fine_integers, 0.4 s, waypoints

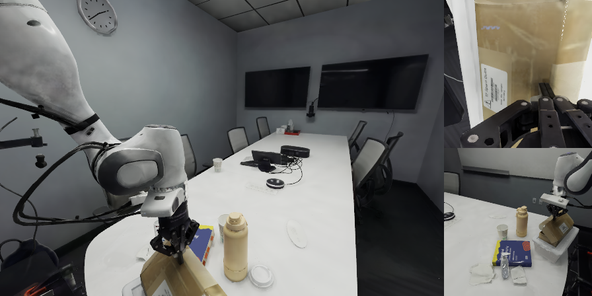R 359 -218 250, -3 -8 -100, 95 -31 -1, 0. Camera 104 -516 653, 81 52 -27, 53 -85 -1
35908,-21769,24997,24988,18179,-1178,0

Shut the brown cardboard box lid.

38296,-21076,20029,25708,18125,13,0
